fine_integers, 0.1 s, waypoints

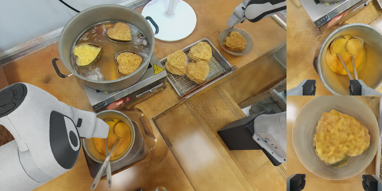R 560 -649 142, -1 1 -100, -5 100 1, 76. L 362 345 393, -12 -5 -99, -58 -81 11, 42. Camera 212 206 928, 28 -16 -95, -50 -87 0
56024,-64863,14220,838,-31354,-90,7571,36212,34503,39278,29049,-9420,-1466,4176

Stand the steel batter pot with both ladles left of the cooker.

56097,-65136,14220,1073,-31368,-53,7800,40109,32253,36278,26002,-14477,-1964,4277
